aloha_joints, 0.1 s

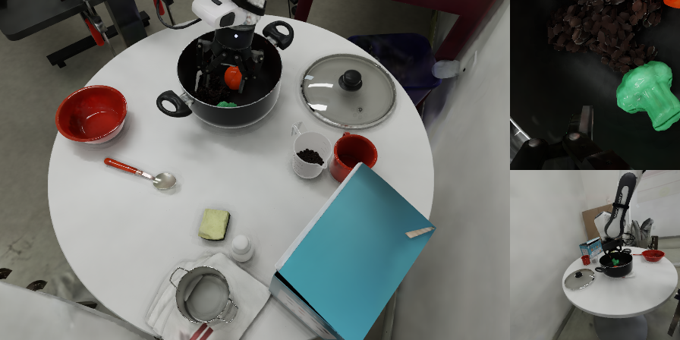R joints 13 47 -8 -105 -25 148 67, 624 13 107, 2 -30 -95, 63 75 -22, 71. Camera 1065 -239 674, -36 28 -89, 61 79 0
[0.224, 0.826, -0.145, -1.827, -0.433, 2.587, 1.177, 0.81]

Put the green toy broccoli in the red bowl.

[0.196, 0.940, -0.142, -1.754, -0.424, 2.668, 1.193, 0.82]
